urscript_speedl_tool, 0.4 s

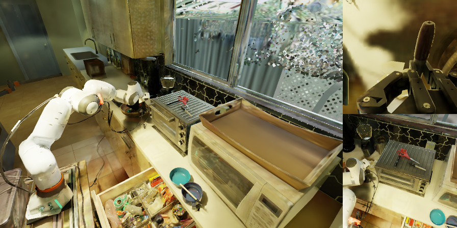R -233 761 1270, 14 93 33, -80 -9 60, 19. Camera 822, 0 52 85, 100 0 0

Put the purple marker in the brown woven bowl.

speedl(in_tool([0.000, 0.000, 0.004, 0.00, 0.00, 0.00]), a=5)
rq_move(254)
